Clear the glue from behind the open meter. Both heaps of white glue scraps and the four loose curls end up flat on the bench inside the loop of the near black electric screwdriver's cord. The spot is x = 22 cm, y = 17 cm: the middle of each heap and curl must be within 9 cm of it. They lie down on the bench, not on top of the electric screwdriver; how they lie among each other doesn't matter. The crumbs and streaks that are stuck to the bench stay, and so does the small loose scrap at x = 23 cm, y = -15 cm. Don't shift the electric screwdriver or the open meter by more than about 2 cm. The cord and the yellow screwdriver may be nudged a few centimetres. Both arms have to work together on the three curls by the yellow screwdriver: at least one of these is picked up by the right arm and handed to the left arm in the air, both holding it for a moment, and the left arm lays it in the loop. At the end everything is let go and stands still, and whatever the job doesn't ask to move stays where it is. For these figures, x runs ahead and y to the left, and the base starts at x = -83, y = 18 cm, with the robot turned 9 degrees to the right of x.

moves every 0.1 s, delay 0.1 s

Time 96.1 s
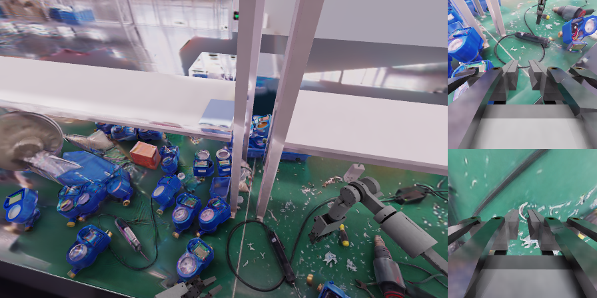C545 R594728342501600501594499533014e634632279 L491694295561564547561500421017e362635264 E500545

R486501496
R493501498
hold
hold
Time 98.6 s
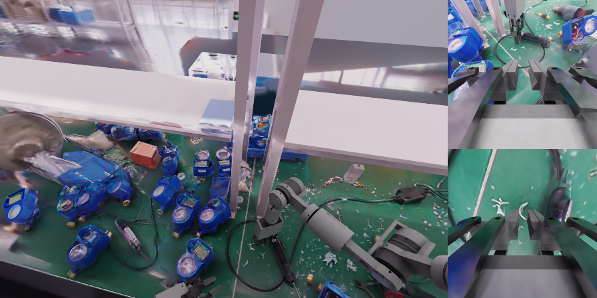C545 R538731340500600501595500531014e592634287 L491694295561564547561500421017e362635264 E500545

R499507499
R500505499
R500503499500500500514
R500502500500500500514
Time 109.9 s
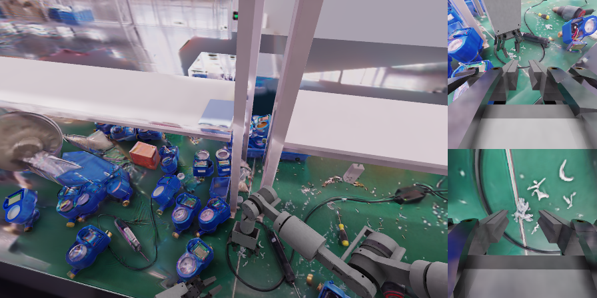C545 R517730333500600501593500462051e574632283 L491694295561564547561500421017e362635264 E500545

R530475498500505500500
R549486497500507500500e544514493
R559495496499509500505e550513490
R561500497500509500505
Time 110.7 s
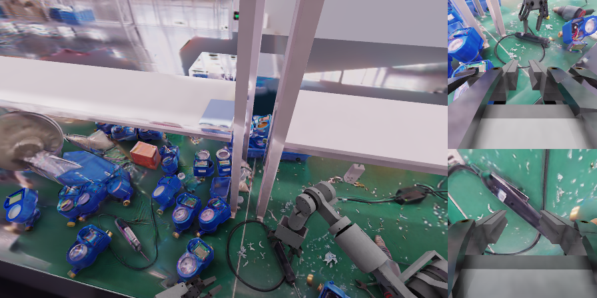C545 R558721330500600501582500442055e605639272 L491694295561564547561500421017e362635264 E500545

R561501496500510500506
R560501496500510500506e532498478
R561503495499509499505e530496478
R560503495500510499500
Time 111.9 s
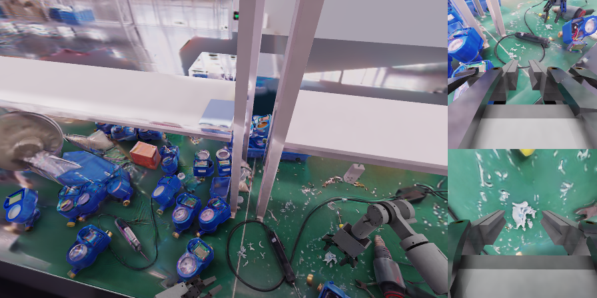C545 R609730327500600501561500421060e633635255 L491694295561564547561500421017e362635264 E500545

hold
hold
R500505500
R499510500500502500500
R499511500
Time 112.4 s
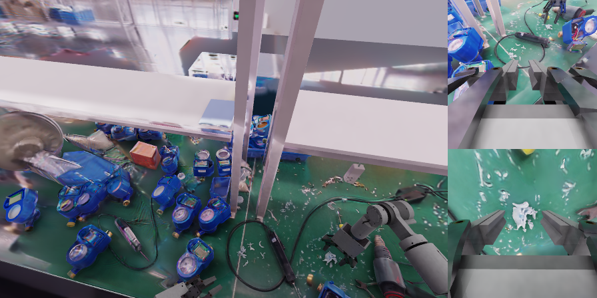C545 R609731327500600501561501420060e633636255 L491694295561564547561500421017e362635264 E500545

R499510500
R500507499
R500505500
R500503500
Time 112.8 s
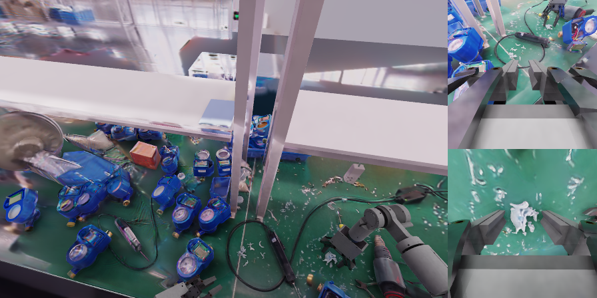C545 R609735327500600501559500420060e632636255 L491694295561564547561500421017e362635264 E500545

R500502500
hold
hold
hold
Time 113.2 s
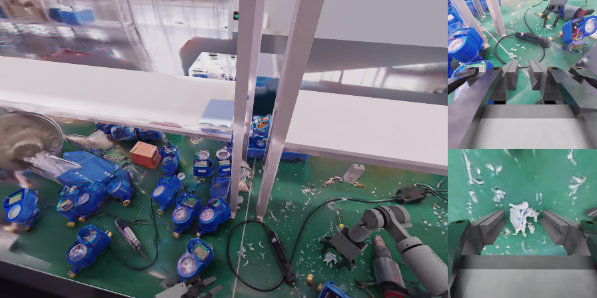C545 R609736327500600501559500420060e631636255 L491694295561564547561500421017e362635264 E500545

hold
R500500500500500500495
R500500500500500500495
R500500500500500500495
R500500500499500500493
R500500500500500500493
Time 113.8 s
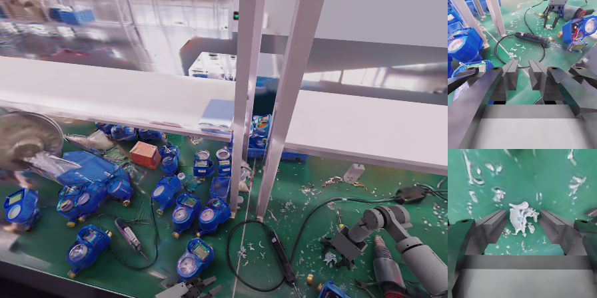C545 R609736327500600501559500420054e631636255 L491694295561564547561500421017e362635264 E500545

R500500500500500500493
R500501499500500500493
R500500500500500500495
R500500501500500500493
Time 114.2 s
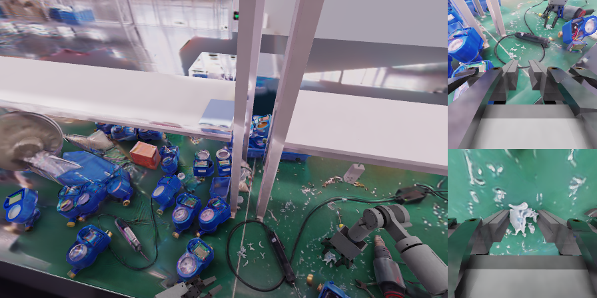C545 R609736327501600501560500420047e631636256 L491694295561564547561500421017e362635264 E500545

R499500501500500500495
R500500500500500500495
R500500500500500500507
hold
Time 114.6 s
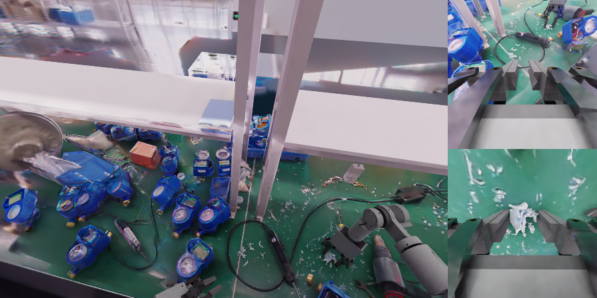C545 R609736327500600501560500420046e631636256 L491694295561564547561500421017e362635264 E500545

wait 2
R499498500
R500495500
R500492500
R500490500
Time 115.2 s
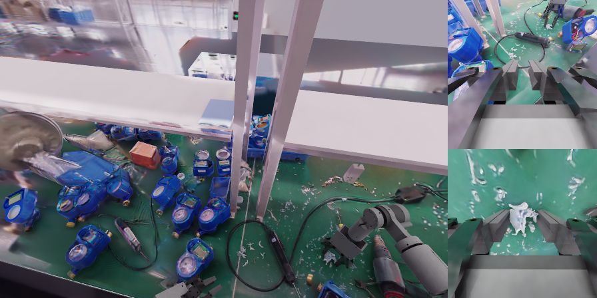C545 R609735327500600501560500420046e631636256 L491694295561564547561500421017e362635264 E500545

R496488500
R492487500
R483491499
R475494498
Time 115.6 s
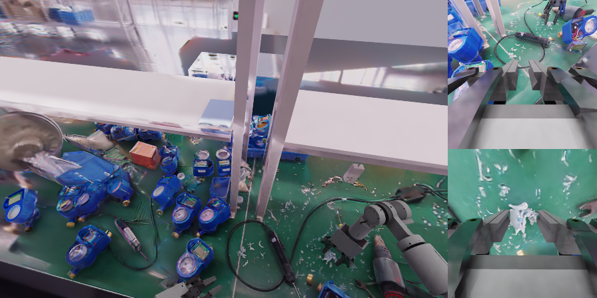C545 R606730326501600500560500420046e631636255 L491694295561564547561500421017e362635264 E500545

R473497498
R474500498
R479500498
R484500499
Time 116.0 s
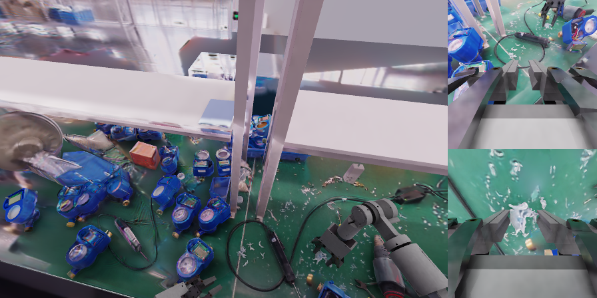C545 R596729326500600500560500420046e625638256 L491694295561564547561500421017e362635264 E500545

R491500500
R497500500
hold
hold
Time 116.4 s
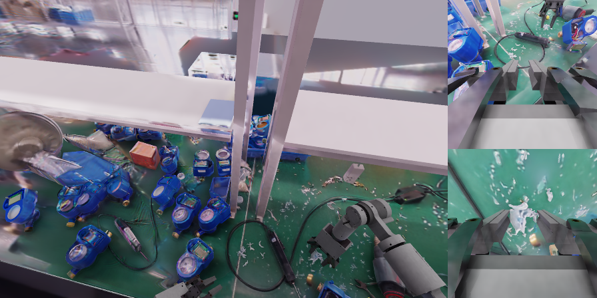C545 R592729326500600501560500420046e622638257 L491694295561564547561500421017e362635264 E500545

R494497499
R488494498
R479491498
R473489497500498500500
R465487495
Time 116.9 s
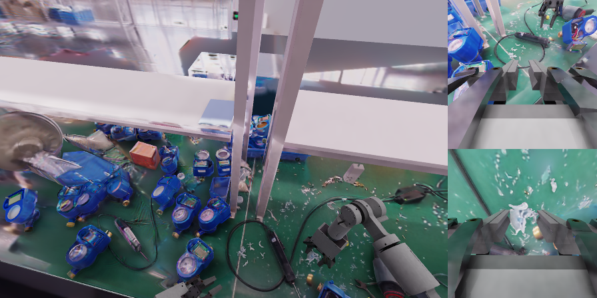C545 R586726325501600500560500420046e619639257 L491694295561564547561500421017e362635264 E500545

R459486494500498500500
R454490494
R451493494500498500500
R449497493500497501500
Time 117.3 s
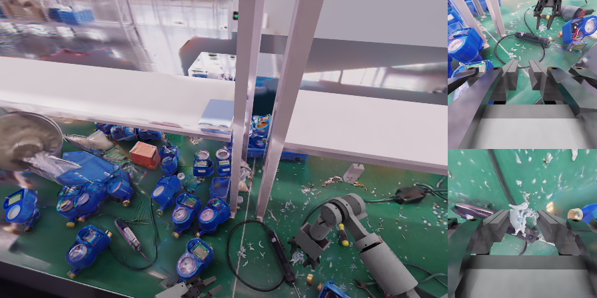C545 R568721322501600501562500422046e608640259 L491694295561564547561500421017e362635264 E500545

R449500493500497501500
R454506494e466498502
R459511495500498500500e470498503
R468517495500497500500
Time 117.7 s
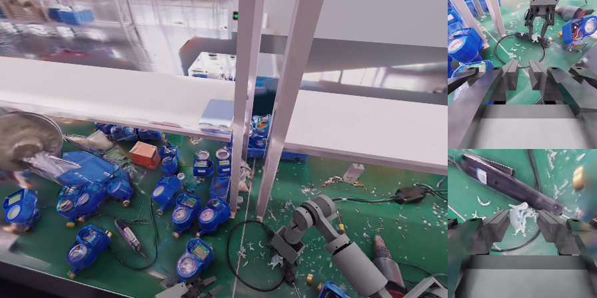C545 R548722319500600500565500424046e594640261 L491694295561564547561500421017e362635264 E500545

R475520497
R482519498500498500500
R486516499
R490513499e500500510
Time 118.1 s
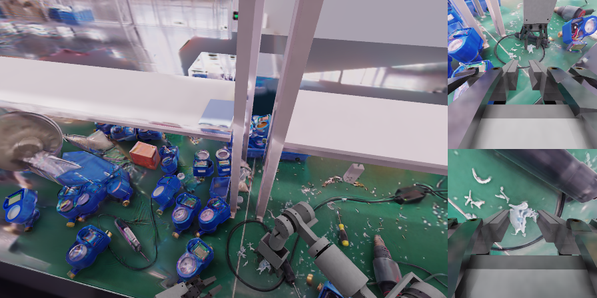C545 R538731318500600500567500426046e588639262 L491694295561564547561500421017e362635264 E500545

R492511499e503500511
R496507500
R498504501
R499503500500499500514
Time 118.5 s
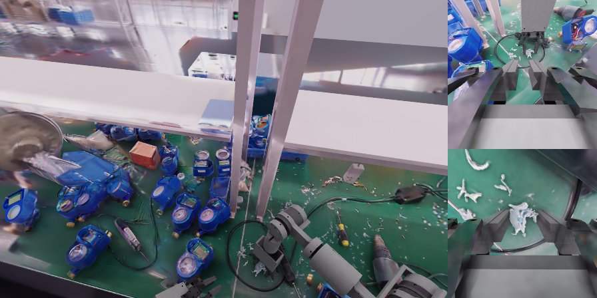C545 R535735318500600500567500426046e588639264 L491694295561564547561500421017e362635264 E500545

R499502500500499500514
R499501500500500500511e504500506
Re505500506
hold
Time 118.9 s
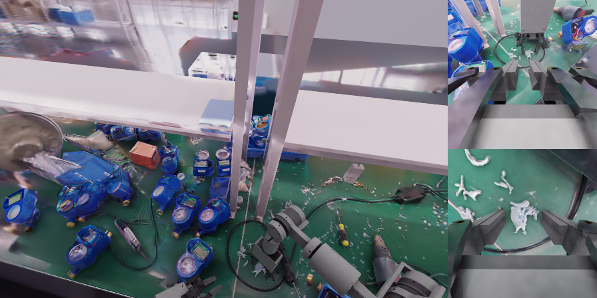C545 R534735317500600500568500427059e588639265 L491694295561564547561500421017e362635264 E500545

hold
hold
R501494500
R501488500
R503478501
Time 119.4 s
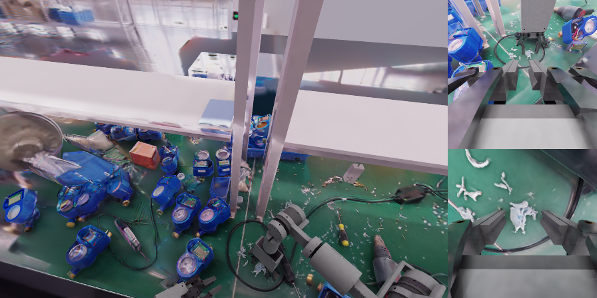C545 R534734317500600500568500427059e589639266 L491694295561564547561500421017e362635264 E500545

R504470501
R510462503
R516455504e514501510
R520460504e516500511
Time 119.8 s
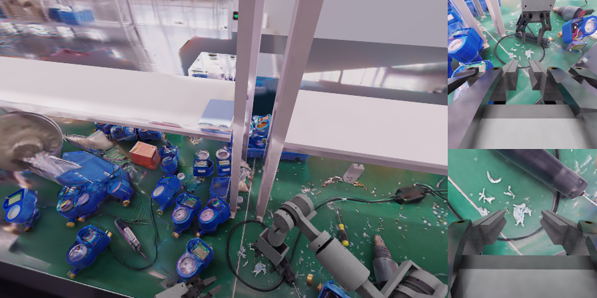C545 R538719318500600500568500427059e591639267 L491694295561564547561500421017e362635264 E500545

R522467506
R518476505
R514484503
R507492501
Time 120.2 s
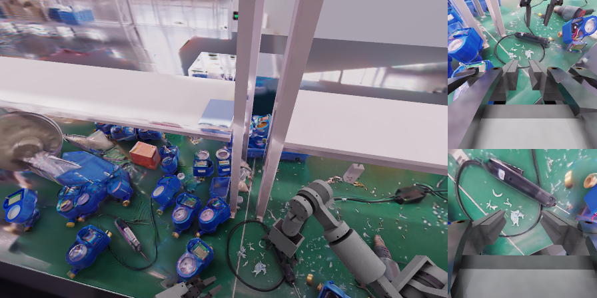C545 R546706320500600500568500426059e597639270 L491694295561564547561500421017e362635264 E500545

R501498500
hold
hold
hold
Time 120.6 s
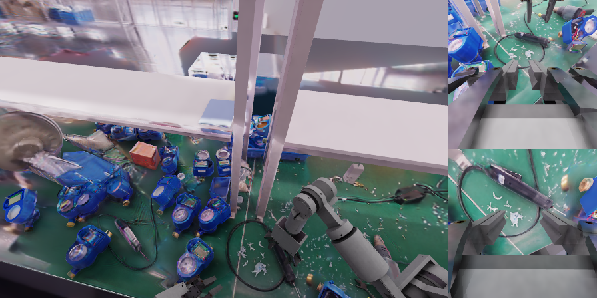C545 R547705320500600501568500426059e598639270 L491694295561564547561500421017e362635264 E500545

hold
hold
hold
hold
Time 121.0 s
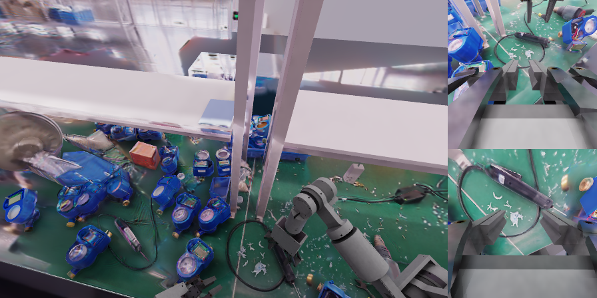C545 R547705320500600501568500426059e598639270 L491694295561564547561500421017e362635264 E500545

hold
hold
hold
hold
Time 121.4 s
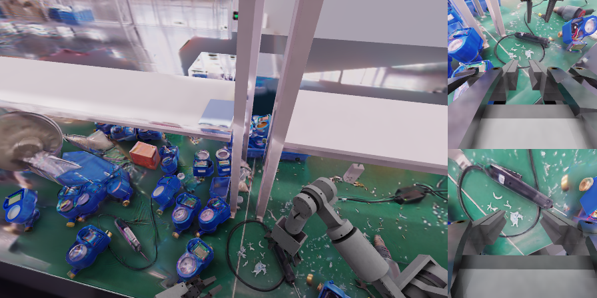C545 R547705320500600501568500426059e598639270 L491694295561564547561500421017e362635264 E500545

hold
hold
hold
hold
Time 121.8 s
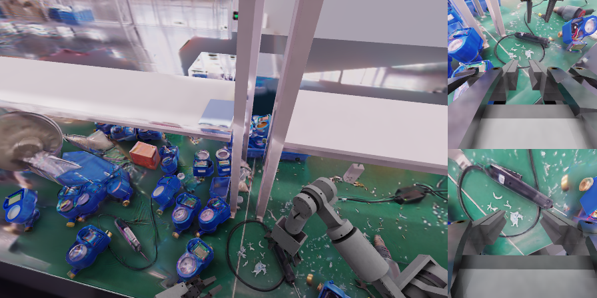C545 R547705320500600501568500426059e598639270 L491694295561564547561500421017e362635264 E500545

done
